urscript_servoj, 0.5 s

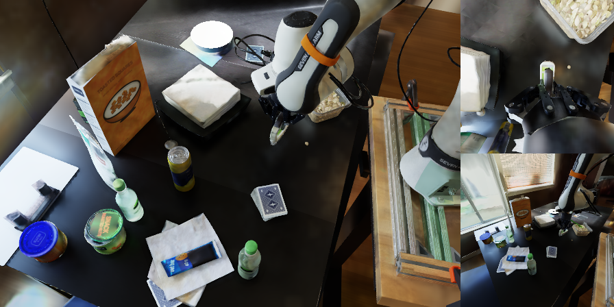R joints 10 18 -19 -153 28 170 -108, 385 -110 81, 0 -1 -100, -96 30 -1, 20. Camera 416 534 856, 10 -55 -83, -99 -17 0
servoj([0.1701, 0.3080, -0.3323, -2.6779, 0.4921, 2.9609, -1.8787])
rq_move(195)

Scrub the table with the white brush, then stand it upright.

servoj([0.2949, 0.3917, -0.3968, -2.4942, 0.4917, 2.8347, -1.4992])
rq_move(255)
